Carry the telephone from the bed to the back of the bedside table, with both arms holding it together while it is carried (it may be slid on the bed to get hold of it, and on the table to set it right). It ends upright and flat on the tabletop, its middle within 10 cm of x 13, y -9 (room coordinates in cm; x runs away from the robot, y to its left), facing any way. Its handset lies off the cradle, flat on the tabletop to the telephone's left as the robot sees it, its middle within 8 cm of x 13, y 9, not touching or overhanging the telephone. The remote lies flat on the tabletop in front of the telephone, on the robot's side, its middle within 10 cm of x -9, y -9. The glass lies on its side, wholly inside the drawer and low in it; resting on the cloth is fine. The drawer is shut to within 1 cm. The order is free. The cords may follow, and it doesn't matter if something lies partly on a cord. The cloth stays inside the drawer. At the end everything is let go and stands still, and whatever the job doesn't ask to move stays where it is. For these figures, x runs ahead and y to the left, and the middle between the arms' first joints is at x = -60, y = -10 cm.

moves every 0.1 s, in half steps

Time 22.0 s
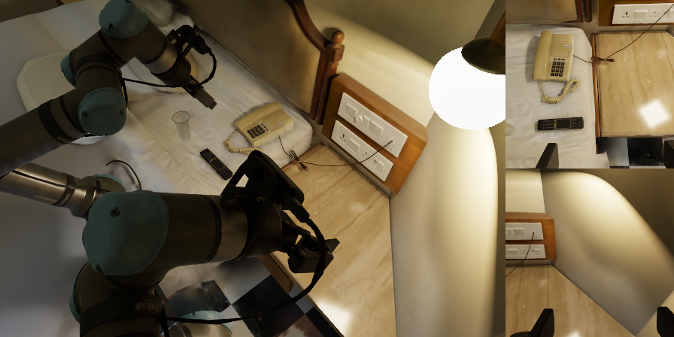C551 R526619320573559535551489415088 L472651431539587531561500421088

R512508503 L503508512500504500500
R525514507 L507516521501510502500
R552534519 L515542550503522503500
R571546528 L522560571503532503500
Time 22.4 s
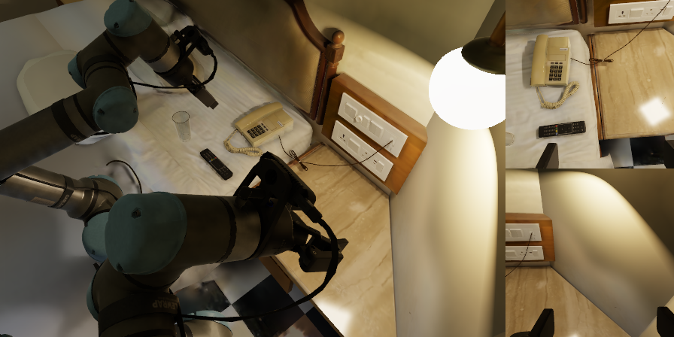C551 R530621321573558535551489415088 L473654434541587529556501417088

R567562549496494500500 L527580597506542504500
R551562563495490498500 L530584605506546504500
R518568592490480498500 L532590610507550506500
R505572607488478497500 L532590610507550506500
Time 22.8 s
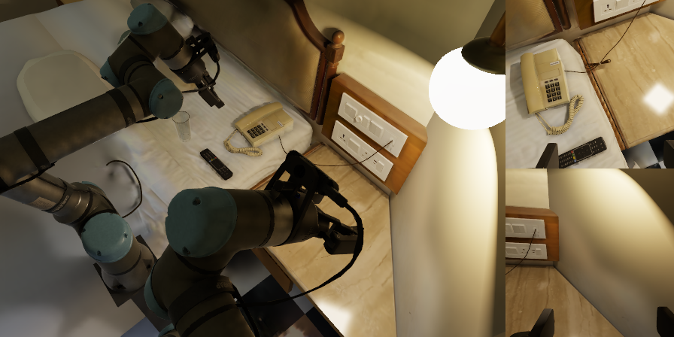C551 R540632332572559538555486418088 L478669452546587520531506405088

R489576622485474496500 L532588610507550506500
R492580623485474496500 L532586610506548504500
R491580626487472495500 L532586610506548504500
R492580628484472494500 L532588610506548504500
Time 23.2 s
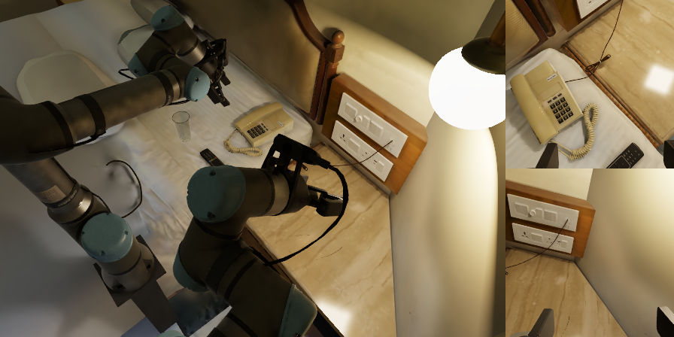C551 R538647357566561545569476432088 L485687475547588508496511401088

R489580627484474494500 L532588610506548504500
R489580627484474494500 L532588610506548504500
R489578627487474495500 L532588610506550504500
R491578626487472495500 L530588609506550504500
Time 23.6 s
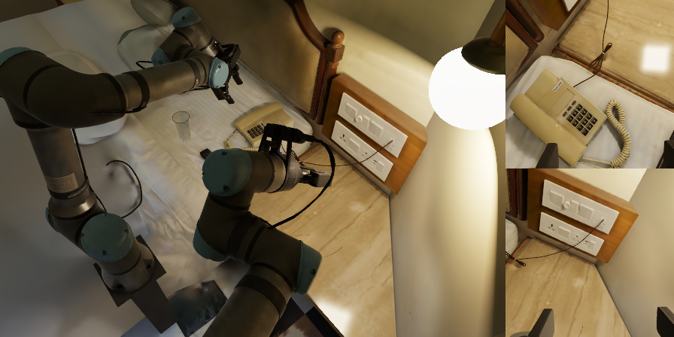C551 R536662380560563550578468447088 L491703495546589497465514407088

R491576626485472496500 L530588611506550504500
R489578627485472496500 L530588609507548506500
R490576628484472494500 L530590611507548506500
R489578627486472493500 L530590609506548504500
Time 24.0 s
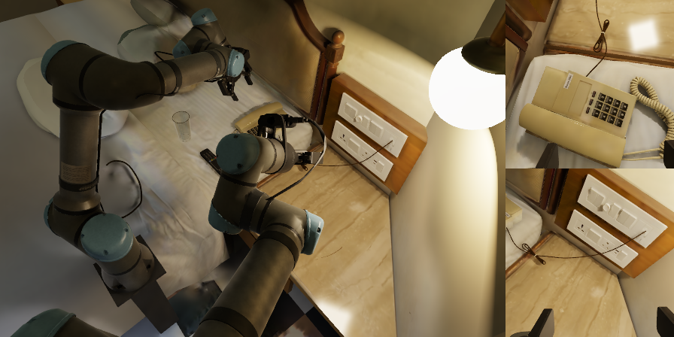C551 R534676402553566554585461465088 L497718514540591487438516423088

R489576627486472493500 L529588607506548504500
R489578627487474495500 L528582601506546504500
R490578628485474496500 L522570586506538504500
R489578627485472496500 L518560573503530503500
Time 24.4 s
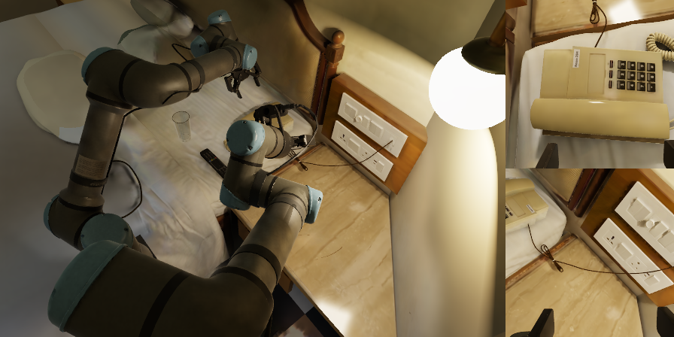C551 R533690425546569556588455483088 L502732532534592480419517444088

R487578627485472496500 L510540548503520501500
R489578627487472495500 L507528532503514501500
R489578627487474495500 L501514513
R489580627484472494500 L501508506
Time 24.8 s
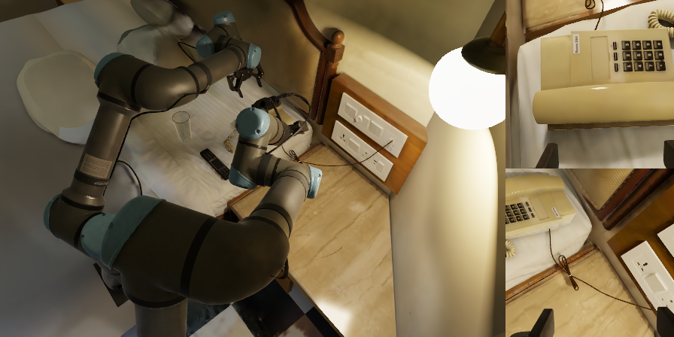C551 R531704448539573557588452502088 L503737537532592479415518451088

R487580627484472494500
R489580627484472494500
R488580625487474495500
R488580625485472496500
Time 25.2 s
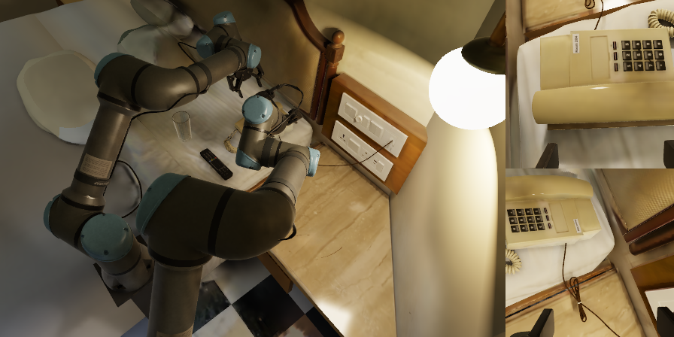C551 R529718471532577556584450522088 L503737537532592479415518451088

R487580621485474496500
R490576618485474496500
R491566600489478496500
R493554584489480496500
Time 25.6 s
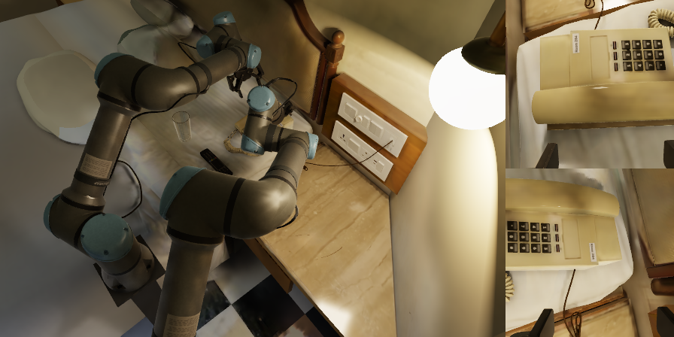C551 R528731491525580554578450538088 L503737537532592479415518451088

R492538553495488498500
R494524537495492498500
R497514514
R497506508
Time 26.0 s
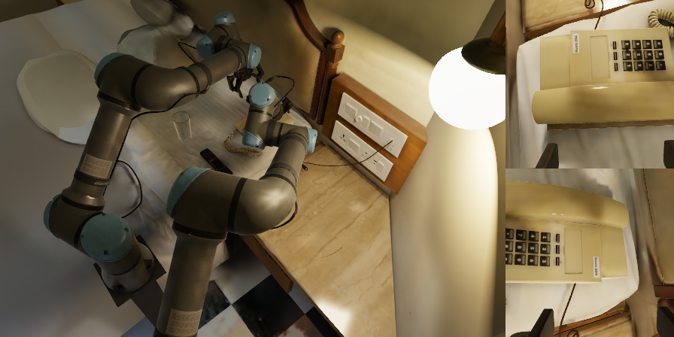C551 R527735497524581553575450543088 L503737537532592479415518451088

R499504498
hold
hold
hold
hold
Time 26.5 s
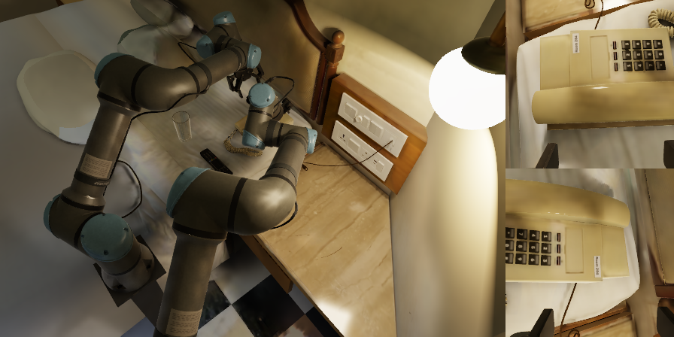C551 R527735497524582553575450543088 L503737537531592479415518451088

R499512503500500500460 L501510502500500500460
R500524504500500500460 L502522504500500500460
R501548508500500500460 L504546509500500500460
R504560509500500500460 L505562511500500500460
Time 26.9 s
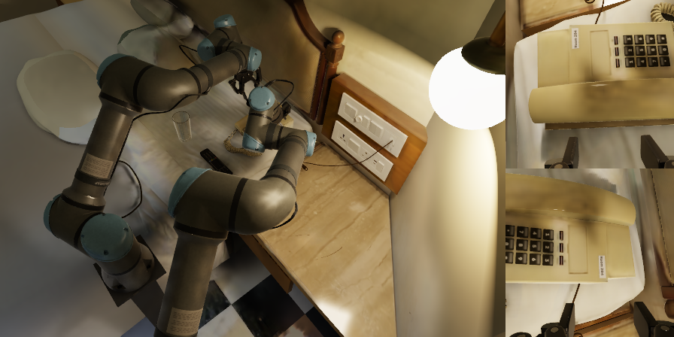C551 R527740498524582553575450543051 L503742538531592479415518451051

R505570511500500500460 L503572512500498500460
R505570511500500500460 L503570512500498500460
R506570513500500500466 L502572510498498501469
R506570513500500500482 L505574511498500501484
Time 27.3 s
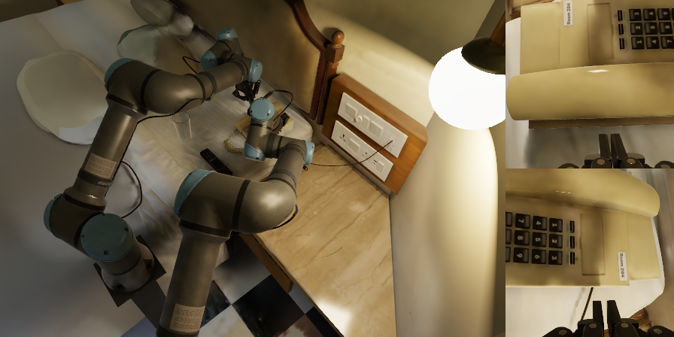C551 R528752499524582553575450544008 L504753540531592479415517450006

R501566513500500500493 L506564508500500500495
R498560512 L507560501
R497544508 L505544496
R496532506 L504534494
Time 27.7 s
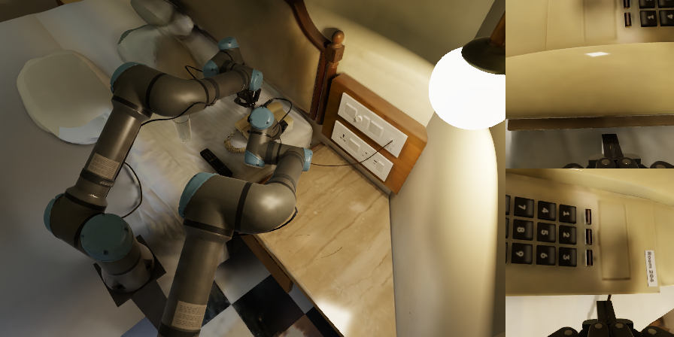C551 R528763501524582553575450544001 L505765540531592479415517450000

R499514503 L502516495
R499506503 L503508497
L501502497
hold
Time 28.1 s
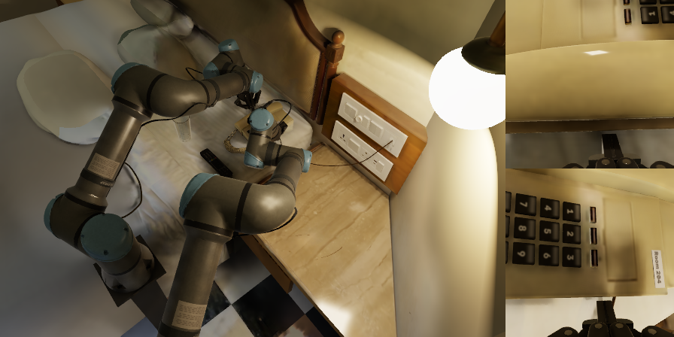C551 R527764502524582553575450544001 L505766540531592479415517450000

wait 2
R498500505 L503500497
R495500509 L506500493
R495500509 L505500491
R496502506 L504496494
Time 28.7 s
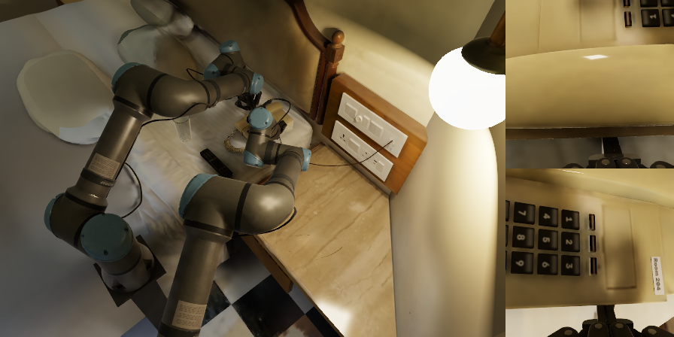C551 R527764503524582553575450543001 L506767539531592478415517450000

R497502503 L503494497
R497502503 L504494498
R496500502 L504494498
L504494498
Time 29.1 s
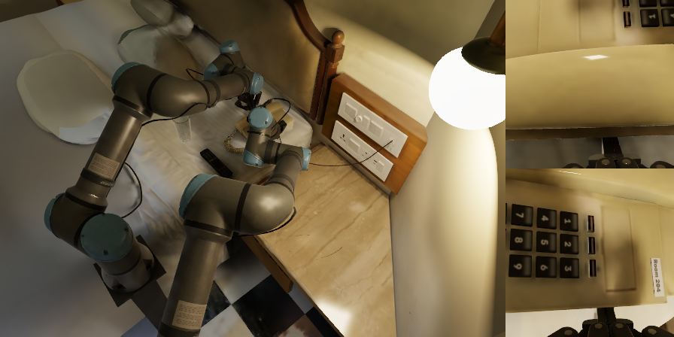C551 R527764503524582553575450543001 L505767539531593479415517450000

R496500502 L505494496
L505494496
L505494496
R496500502 L506494498
R496500502 L506494498
R496500502 L506494498
R496500502 L506494498
R496500502 L506494498
R496500502 L506494498
R496500502 L506496498
R496500502 L506496498
R496494502 L506488498
R496486502 L506482498
R496472500 L505468496
R496460502 L506456498
R496458502 L506458498
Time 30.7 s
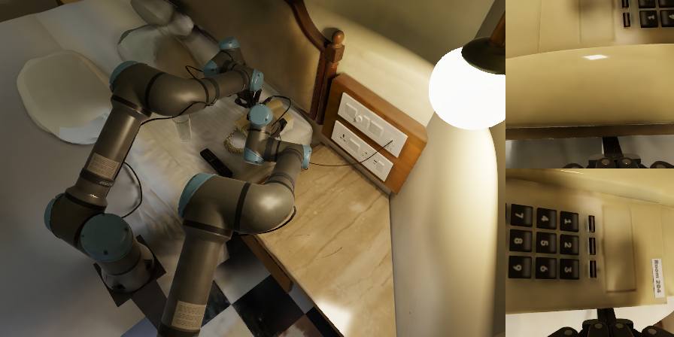C551 R527761503524582552575450544001 L505762539531593478415517450000

R497466503 L506466499
R497476503 L506480499
R497484503 L506486499
R497488503 L504492498
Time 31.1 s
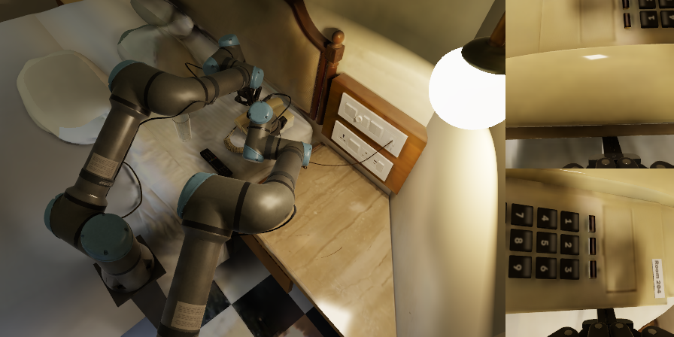C551 R527759503524582552575450544001 L505760539531593478415517450000

R497490503 L504492498
R497490503 L506492498
R497490503 L506492498
R497488503 L504492498
R497490503 L504494498
R497492503 L504496498
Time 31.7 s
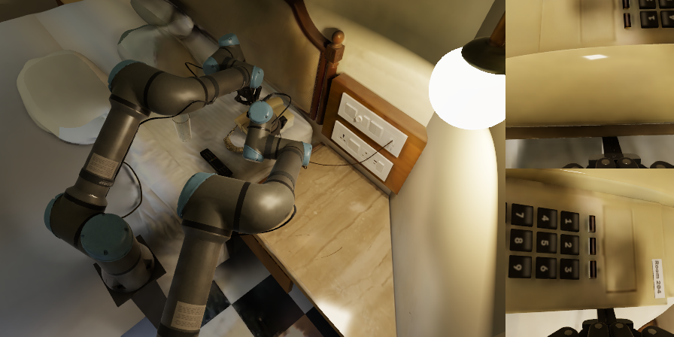C551 R527758503524582552575450544001 L506760539531593479415517450000

R496492502 L504496498
R496492502 L504496498
R496494502 L504496498
R497496503 L504496498
R497496503 L504496498
R496496502 L504496498
R496496502 L504496498
R496496502 L504496498
R496496502 L504496498
R496496502 L504496498
R496496502 L504496498
R496496502 L504496498
R496496502 L504496498
R498488501 L505490496
R497482499 L507482495
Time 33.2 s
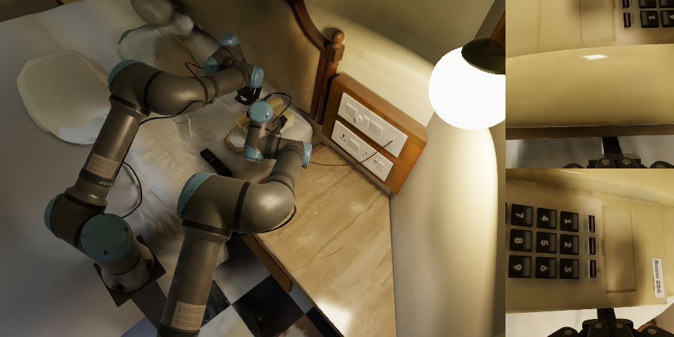C551 R527757503524582552575450543001 L506759539531593479415517450000

R499466494 L509466490
R504454489 L512454486
R507436486 L514434481
R508426483 L515426478
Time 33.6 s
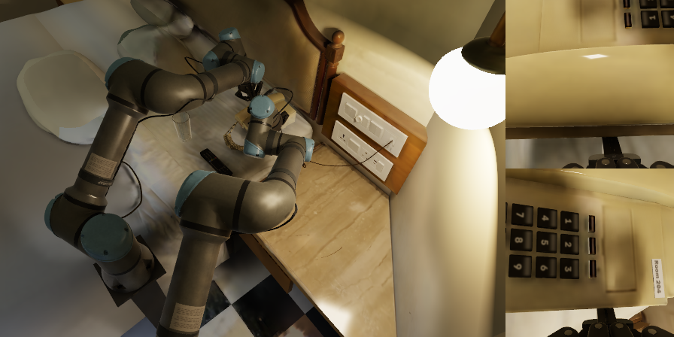C551 R528749501524582552575450543001 L507751537531593479415517450000

R518418466 L525418461
R527416451 L534418448
R543448427 L550448424
R551476417 L556478413
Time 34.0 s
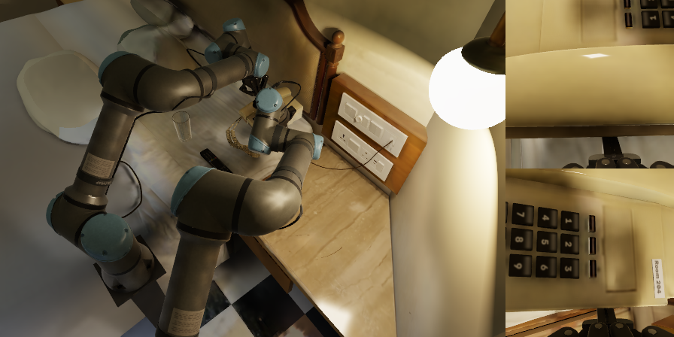C551 R534738491524582552575450544001 L513739527531593479415517450000

R558506407 L563506403
R557510410 L562510406
R556516408 L564516405
R556516408 L561516404
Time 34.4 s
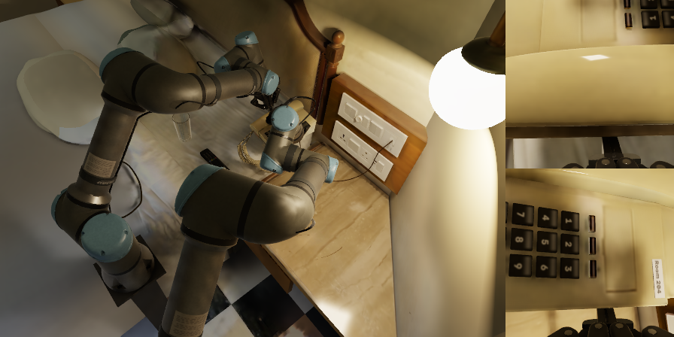C551 R545741474524582552575450544001 L524742510531593479415517450000

R556514408 L561516404
R556514408 L562514406
R556516408 L564516405
R558516407 L564516405
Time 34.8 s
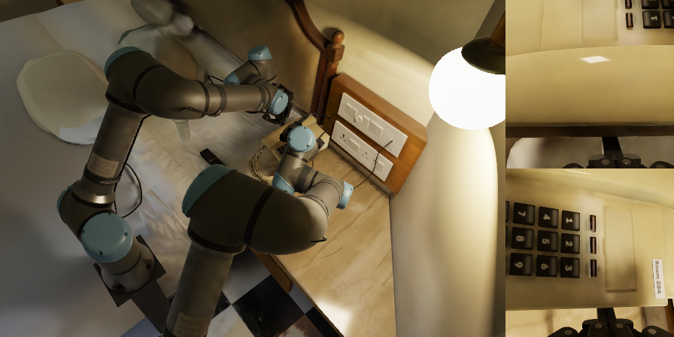C551 R555744457524582552575450544001 L534746493531593479415517450000

R559516409 L561516404
R556514408 L561514404
R556516408 L562514406
R556516408 L562516406
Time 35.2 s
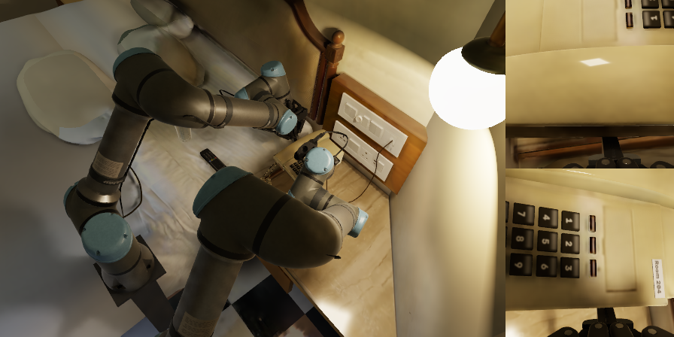C551 R566747440524582552575450543001 L545749476531593479415517450000

R559516409 L562516406
R556516408 L561516404
R558516407 L562514406
R556518408 L562516406
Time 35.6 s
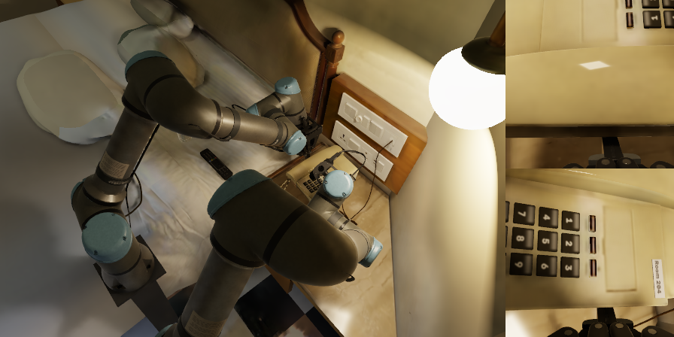C551 R576750426524582552575450543001 L554752462531593479415517450000

R559528416 L562526412
R560540422 L563540418
R553564456 L557568451
R544586481 L550586479
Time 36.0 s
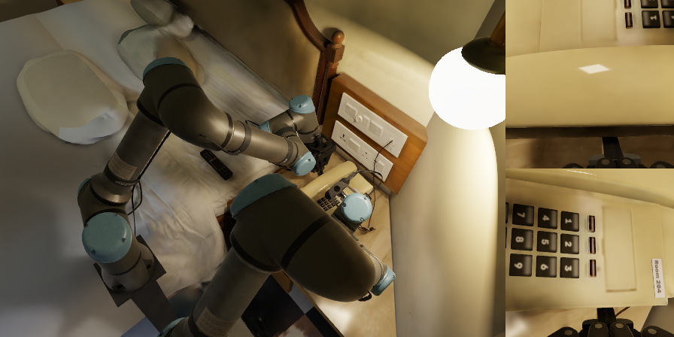C551 R588759412524582553575450543001 L566761448531593479415517450000

R533592510 L538590508
R528584514 L533582510
R517568514 L522566510
R508558509 L514556507
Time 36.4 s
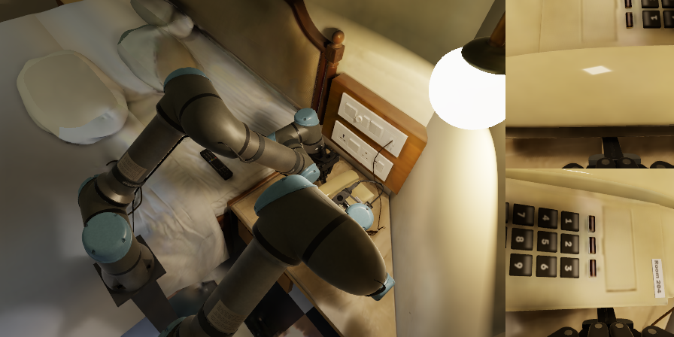C551 R592774414524582552575450543001 L571776449531593479415517450000

R502540504 L507538501
R499528503 L504528500
R498514501 L504512498
R498506501 L504504498
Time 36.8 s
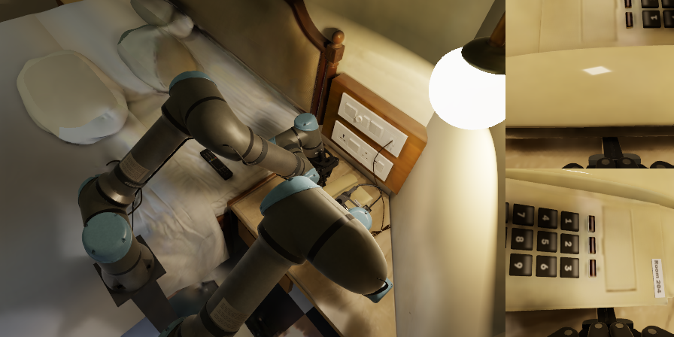C551 R593778414524582552575450543001 L571780449531593479415517450000

hold
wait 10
R502496495 L498494505
R505492487 L495490513
R494480470 L492470512500492500540
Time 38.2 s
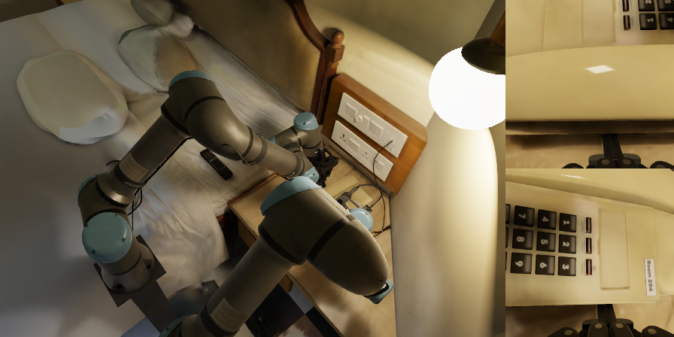C551 R593777413524582553575450544001 L571779450531593478415517450001

R482472458 L489450509499484503540
R454462433498498501500 L487426499498466505540
R438460418494496502500 L485416491497458508540
R412472403488492503500 L488430483495444509540
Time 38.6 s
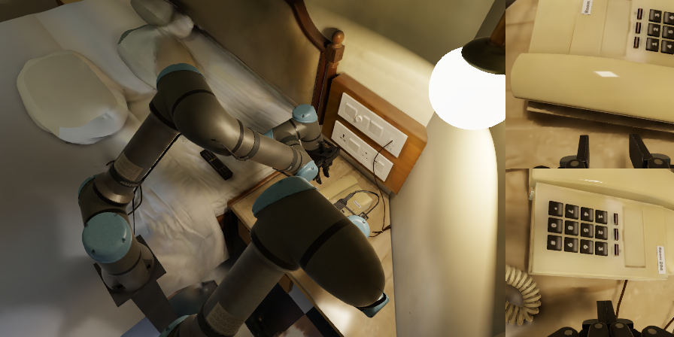C551 R584771401522583551575452546001 L569767450532593484427513433044

R403486400482488503500 L491452478495438509540
R392500396477486503500 L492472471494430511529
R392500396476486504500 L493472468495426513517
R390500397476486506500 L495474467495424513505
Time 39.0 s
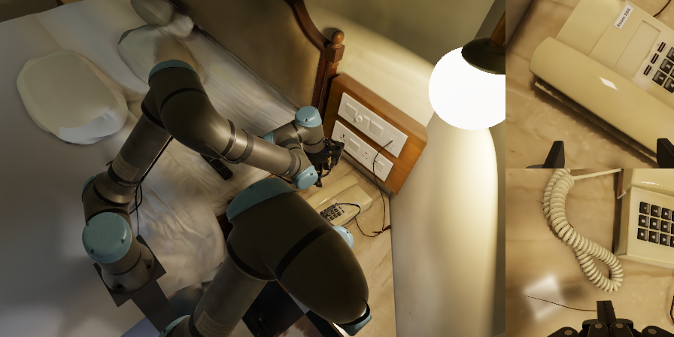C551 R565770383516590541571461558001 L568761445530595494462506408079

R390500397476484506500 L493476468494424511500
R390500397476484506500 L493476468494424511500
R389500395476484504500 L492474466494424511500
R394502402478486505500 L493474468495426513500
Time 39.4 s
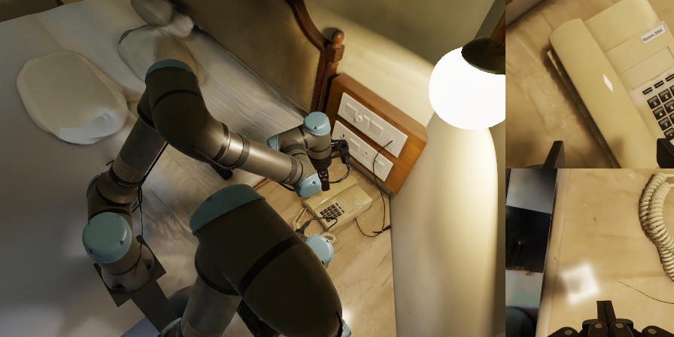C551 R545770364509595529566472570001 L566757438523597503509501400079

R401506407480486504500 L491476469494428511500
R416530427484490503500 L493480475495440509500
R425552441486492502500 L497480477497450508500
R443590464490496502500 L499486487498468505500
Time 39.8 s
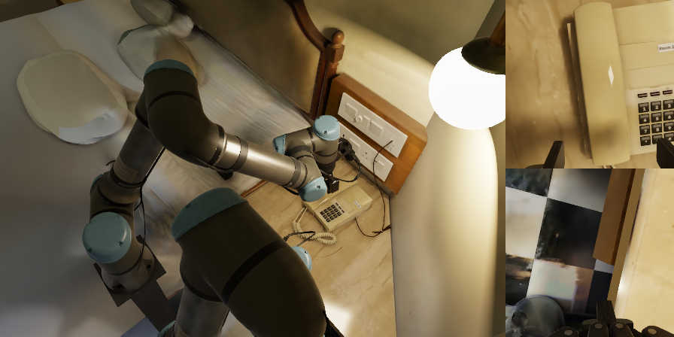C551 R532774353507598521562480576001 L565754434516599507541500409079

R450612476494498502500 L501488493499476503500
R470636491504500500500 L499494498500490500500
R480642498512498497500 L500496500
R496646506522498495500
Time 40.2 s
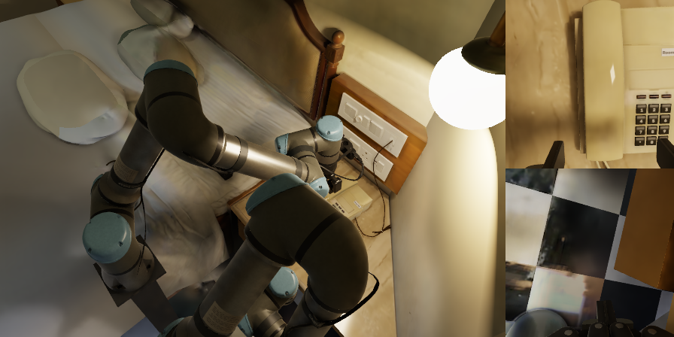C551 R526797350507597522561478576001 L565753433514599508550500414079

R502644510525498493500
R518624516534500494500
R527606521540500492500
R539572525544500492500
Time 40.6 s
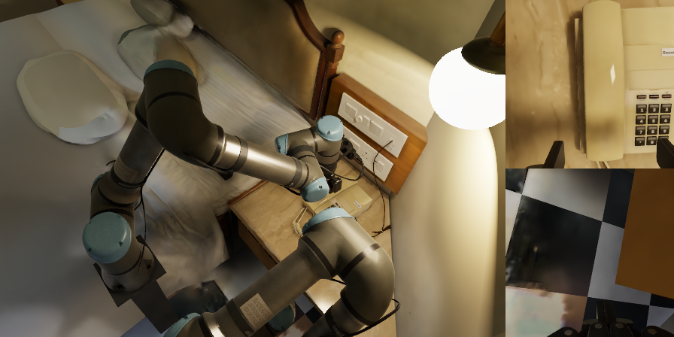C551 R529821354512589545559457569001 L565753433514599508550500414079

R539554525543502493500
R531528517531502495500
R520518511521502498500
R506506504508500499500
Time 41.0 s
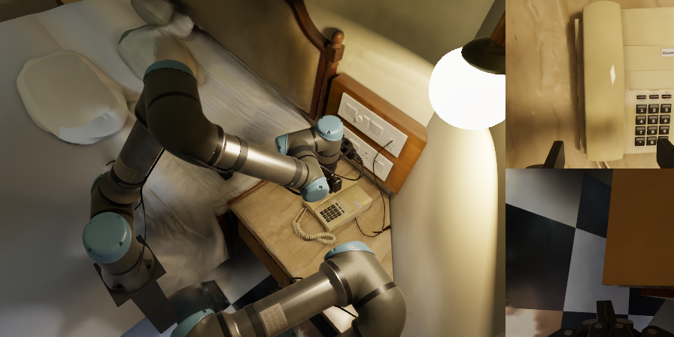C551 R534827357515578560558444559001 L565753433514599508550500414079

R503504501
hold
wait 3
R509506507504500500500 L509512505
R518510516509500501500 L519524509
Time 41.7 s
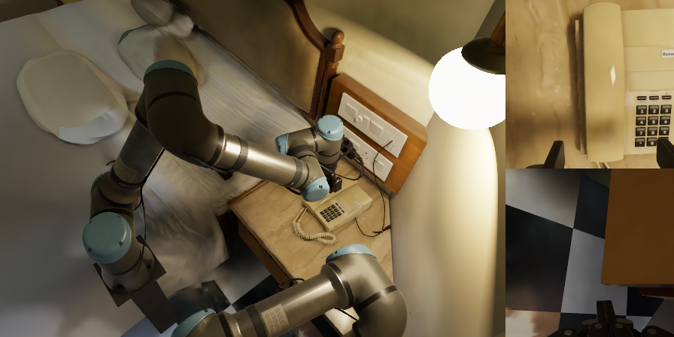C551 R535827358515578561557443559001 L565753433514599508550500414079

R535520535520500502500 L540556522
R544528546525500502500 L554580529498502501500
R547528547527500502500 L551586528
R540524542522500501500 L537578519
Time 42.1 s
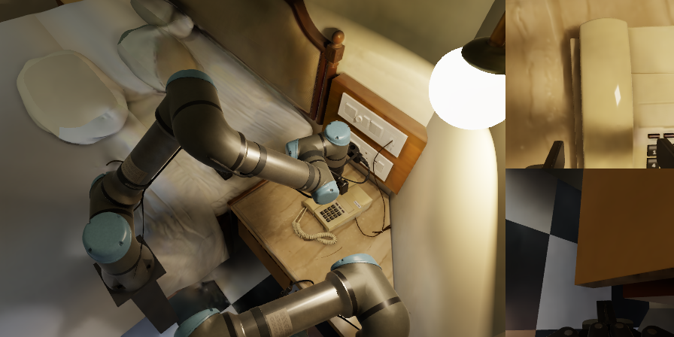C551 R543832366514567573558435549001 L574765438514599508550500413079

R518514531513500501500 L519558509
R500508526 L511546506
R485502522 L505524502500500500460
R486500519 L500514500500500500460
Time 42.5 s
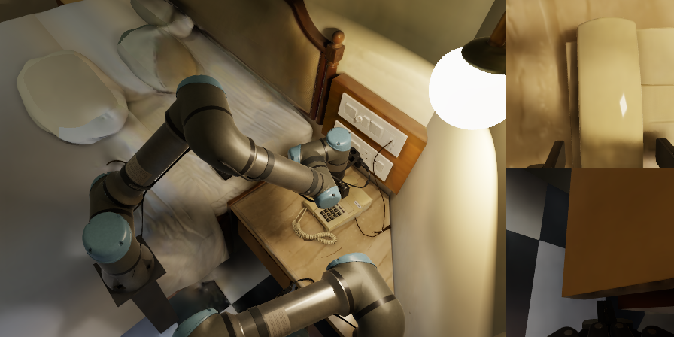C551 R543834370514564575558433546001 L577772439514599508550500413070

R492500512 L500506500500500500460
R498498505 L497506499501500502460
L497506499501500502460
L497506499501500502460
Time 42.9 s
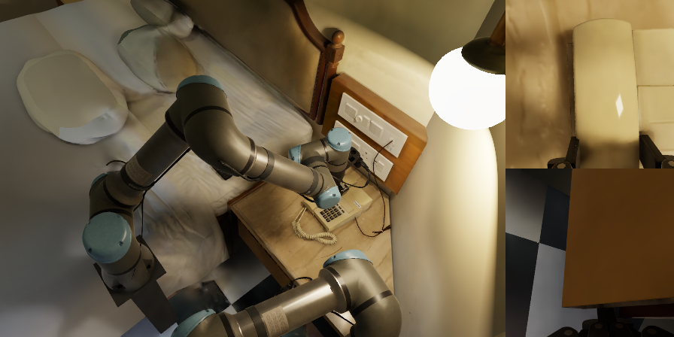C551 R542834371514564575558433547001 L577772440514599508550500413053

L499506498500502500460
L499504498
L499504498
L497506497
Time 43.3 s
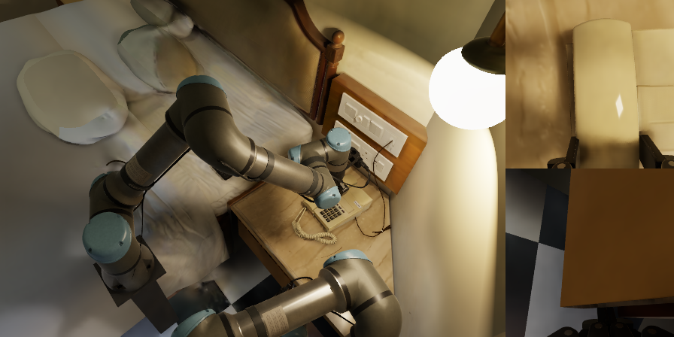C551 R542833371514564575558433546001 L577772440514599508549500413053

L497506497
L497506497
L497504497
L497504497
L497504497
L497504497
L497504497
R494500496497500503500 L497492499
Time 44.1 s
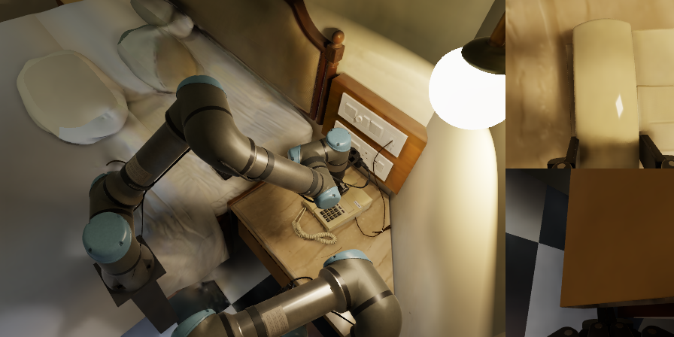C551 R542833371514564575558433547001 L577772440514599508549500413053

R487500490496500506500 L496478500
R475498482491500510500 L492462506499498503490
R468498477488500514500 L492448512
R455496467482500523500 L479462527497494503490
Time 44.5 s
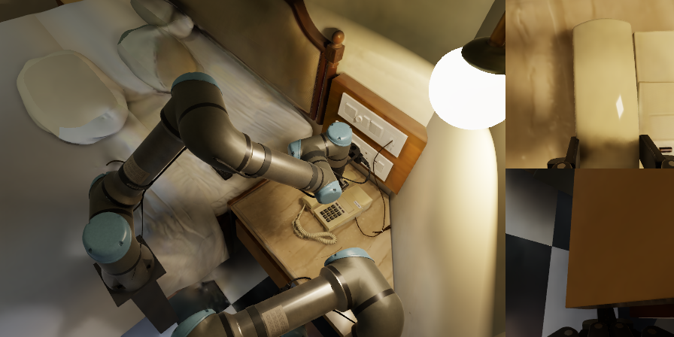C551 R538833368509570571563440550001 L575766441512599508550500413053

R447494462476500530500 L466480538497494503490
R441490458473500533500 L449498559494490507490
R443490459475500533500 L442502568494488507490
R443488459477498534500 L439506570493486509490
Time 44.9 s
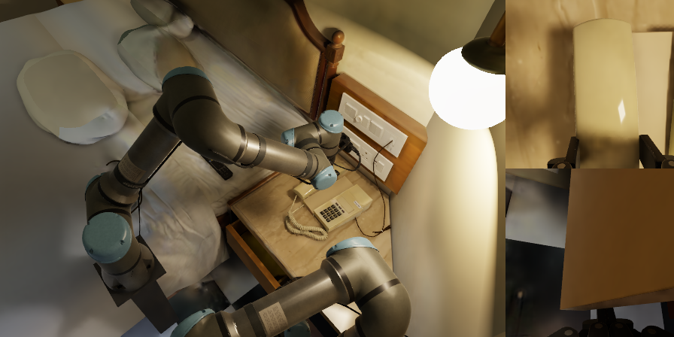C551 R528831361494580560573463558000 L566766451508600505555500417053

R444486461477498534500 L444508563495488509490
R445484458476500534500 L459528546494492507490
R442482457475500533500 L470544532495496504490
R439480454477500532500 L485552515
